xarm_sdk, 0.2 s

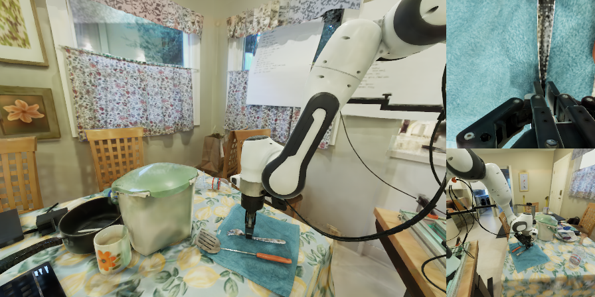R 562 9 27, -1 0 -100, -21 98 0, 7. Camera 454 524 481, 38 -88 -27, -92 -40 4
arm.set_servo_cartesian([562.1, 8.8, 27.4, 180.0, -0.7, -167.7])
arm.set_gripper_position(70)

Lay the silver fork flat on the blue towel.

arm.set_servo_cartesian([567.2, 9.9, 24.5, 179.9, -0.3, -167.1])
arm.set_gripper_position(2)
